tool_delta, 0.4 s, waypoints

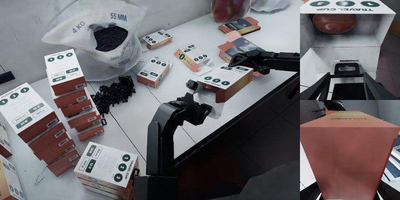R 325 550 626, -81 -6 -59, -14 -95 29, 54. L 186 571 458, 76 43 49, 63 -31 -71, 51. Camera 832, 0 75 66, 100 1 0

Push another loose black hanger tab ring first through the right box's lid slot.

R500500500500500500495 L507500509500500501489
